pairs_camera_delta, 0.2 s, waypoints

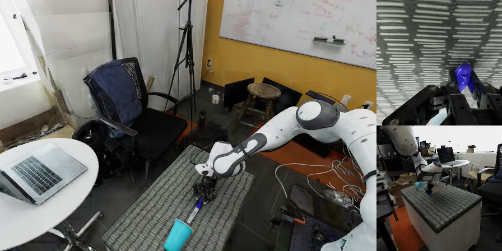R 60 404 999, -33 93 15, 85 36 -38, 21. Camera 951, 6 -78 -62

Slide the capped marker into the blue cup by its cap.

position x=+0 y=-3 z=-3 rotation rx=-0.1 ry=+0.1 rz=+0.1 grip=-21
